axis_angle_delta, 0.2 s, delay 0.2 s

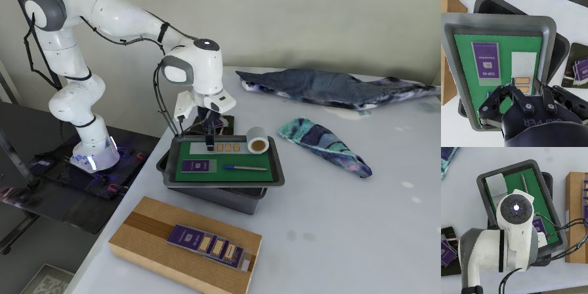R 544 -10 147, -1 1 -100, -33 94 1, 53. Camera 805 -671 714, -25 73 -64, 95 32 0

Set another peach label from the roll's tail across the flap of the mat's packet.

position: 0.5 -0.2 -0.6; rotation: -0.82 -0.16 -0.55 0.9; gripper: 5.2
